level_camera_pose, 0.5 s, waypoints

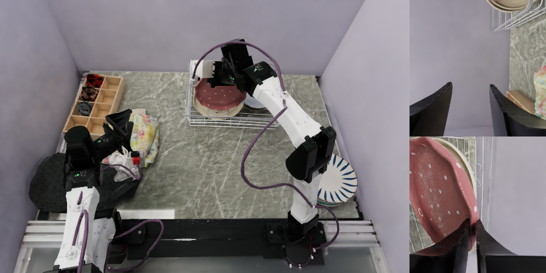R 88 674 662, -40 64 66, 0 -72 70, 10. L -196 686 467, 69 12 71, 0 99 -17, 50. Camera 964, 4 86 52, 100 -4 0
R522669415460564566500428570010 L451672367569512571500599483050

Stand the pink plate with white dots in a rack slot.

R521680416459565565501430571000
